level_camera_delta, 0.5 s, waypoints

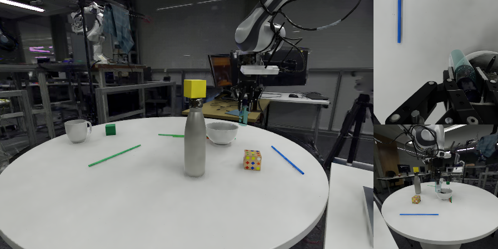R 247 150 841, -2 100 -2, -99 -2 -11, 31. Camera 328, 0 26 97, 100 -1 0

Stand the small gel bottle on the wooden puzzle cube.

R492497350501530498470
